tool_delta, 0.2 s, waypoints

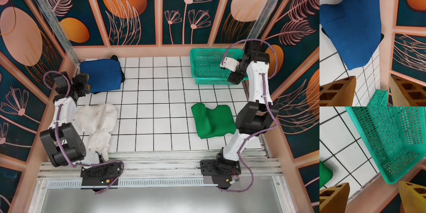R 389 720 604, 5 89 46, 43 -43 79, 65. L -392 747 575, 11 54 83, 7 -84 54, 41. Camera 946, -1 87 49, 100 1 0

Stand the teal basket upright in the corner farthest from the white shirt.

R500506477493501502501 L500500500500500500501
